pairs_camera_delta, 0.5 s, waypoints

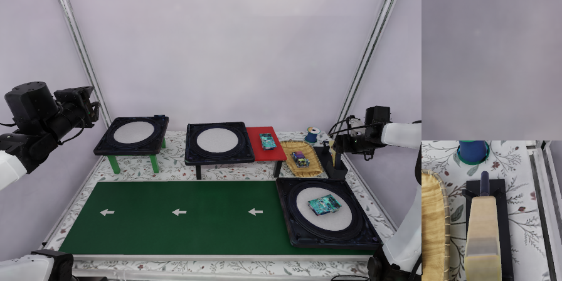R 520 27 834, 7 17 98, 100 5 -8, 69. L -339 -126 615, 9 -59 80, -2 -80 -59, 41. Camera 667, -2 -80 -60

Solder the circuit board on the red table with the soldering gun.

R: position x=-3 y=+2 z=+34 rotation rx=+1.1 ry=-1.2 rz=-1.7 grip=-1 | L: grip=-1
